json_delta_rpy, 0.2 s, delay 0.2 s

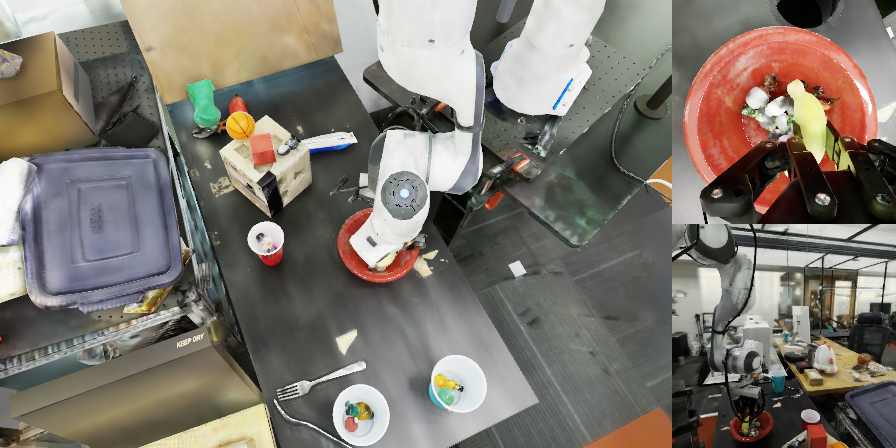R 402 20 46, -17 -12 -98, -66 75 3, 26. Camera 766 242 945, -31 -34 -89, -74 68 0

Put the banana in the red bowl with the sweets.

{"arm": {"position": {"x": -1.4, "y": 0.0, "z": -2.1}, "grip": 0.00}}
